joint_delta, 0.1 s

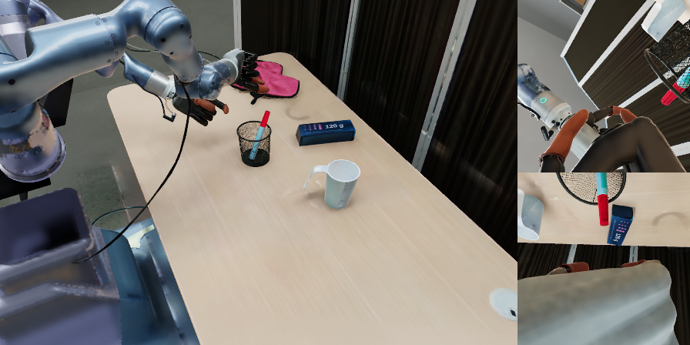R joints 106 -103 -9 -56 -37 35 -79, 524 135 213, 69 -23 -69, 19 97 -13, 41, tips -7 96 120, -18 130 143, -21 86 87, -36 86 75, -51 88 65. L joints -7 -101 -49 -86 21 5 4, 405 153 160, 47 -80 38, 78 18 -59, 36, tips 26 90 117, 47 122 137, 40 78 84, 51 81 67, 66 79 55. Camera 107 -793 812, 30 69 -66, 92 -40 0

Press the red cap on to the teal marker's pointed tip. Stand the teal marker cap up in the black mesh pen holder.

done
